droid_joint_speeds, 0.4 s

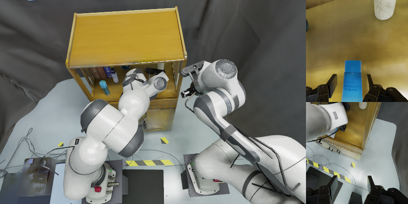R joints 29 -65 -11 -160 -11 115 4, 305 -221 283, 32 12 -94, 35 -94 0, 58. L joints 91 -29 -128 -129 20 165 -53, 528 -26 31, 53 13 -84, -12 -97 -23, 58. Camera -138 -15 1081, 46 -2 -89, -8 -100 -2

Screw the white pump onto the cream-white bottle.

[0.00, 0.00, 0.00, 0.00, 0.00, 0.00, 0.00, 0.34, -0.22, -0.04, 0.24, -0.11, 0.12, 0.23, -0.19, 0.25]
